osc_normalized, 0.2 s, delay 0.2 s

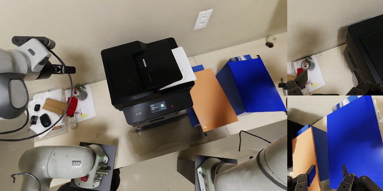R 434 -616 413, 29 56 -78, 11 -82 -56, 56. L 354 395 587, 48 -3 -88, -1 -100 3, 88. Camera 71 2 1114, 34 9 -93, 10 -99 -5

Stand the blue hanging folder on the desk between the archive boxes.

[0.061, -0.128, -0.112, 0.103, 0.024, 0.029, -0.26, 0.000, 0.000, 0.000, 0.000, 0.000, 0.000, -1.00]
